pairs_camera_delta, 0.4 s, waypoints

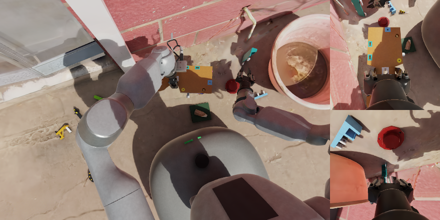R 425 -224 1056, 25 -77 59, -95 -30 1, 28. L 62 -156 999, 25 6 97, -3 100 -5, 72. Camera 1142, 0 -5 -100

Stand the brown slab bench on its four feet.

R: position x=+5 y=-6 z=+6 rotation rx=+2.1 ry=+2.4 rz=-0.3 grip=-1 | L: position x=+4 y=+0 z=+9 rotation rx=-0.2 ry=+0.7 rz=-1.3 grip=-41
